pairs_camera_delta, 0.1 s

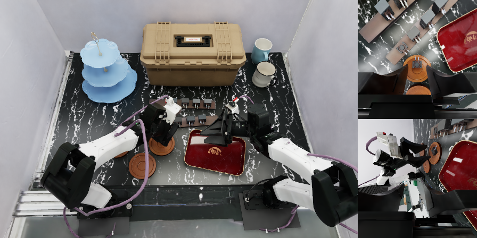R 99 59 866, -93 -5 35, 29 48 83, 58. L -55 58 978, 41 -4 91, 77 55 -32, 54. Camera 946, 0 -49 -87

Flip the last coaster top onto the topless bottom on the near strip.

R: position x=-1 y=+6 z=-11 rotation rx=+0.7 ry=-3.4 rz=-2.2 grip=+1 | L: position x=-5 y=+7 z=+5 rotation rx=-0.5 ry=-0.8 rz=+1.0 grip=+1
